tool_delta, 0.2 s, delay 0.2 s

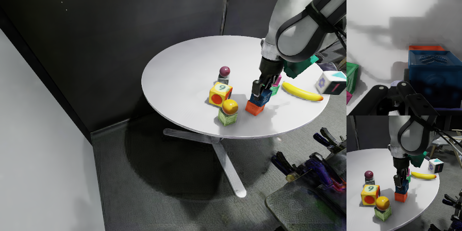R 315 453 525, 1 100 -1, -81 0 -59, 54. Camera 540, -6 71 70, 100 9 0

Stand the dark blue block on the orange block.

R499500500500500500467
